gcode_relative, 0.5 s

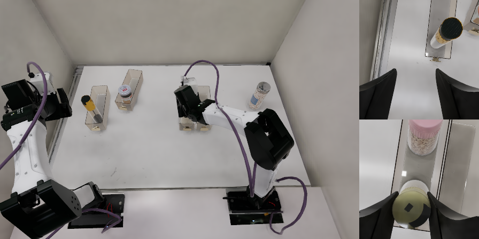R 389 -54 95, 74 8 -67, 12 -99 1, 46. L 300 429 231, 75 14 -65, 18 -98 0, 64. Camera -131 -2 849, 52 -2 -85, -2 -100 1

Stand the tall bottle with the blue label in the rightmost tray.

T1 G91 G1 X-1.2 Y0.6 Z13.3 A0.4 B-0.6 C0.0 S73.1
T2 G91 G1 X0.0 Y0.0 Z0.0 A0.0 B0.0 C0.0 S64.5
